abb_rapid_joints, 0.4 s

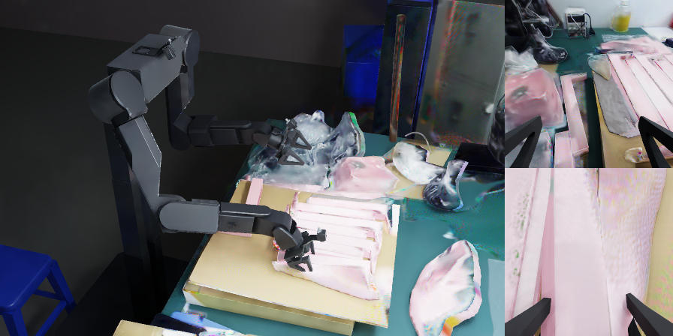R joints -34 14 39 -59 -33 -16 47, 585 -172 103, 56 6 -82, 12 -99 1, 56. L joints -4 -5 2 105 5 1 -32, 448 235 223, 94 2 -35, 1 -100 -1, 99. Camera 854 -1473 1361, -27 78 -56, 94 33 0
T_ROB_R: MoveAbsJ [-34.3,14.0,38.5,-58.9,-33.0,-15.7,46.7], vmax, fine, tool0;
T_ROB_R: g_MoveTo 55.9;
T_ROB_L: MoveAbsJ [-3.8,-4.9,2.3,104.9,4.6,0.5,-32.0], vmax, fine, tool0;
T_ROB_L: g_MoveTo 99.3;

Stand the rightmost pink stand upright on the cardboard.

T_ROB_R: MoveAbsJ [-34.2,13.5,38.6,-59.0,-33.1,-15.3,46.2], vmax, fine, tool0;
T_ROB_R: g_MoveTo 56.7;
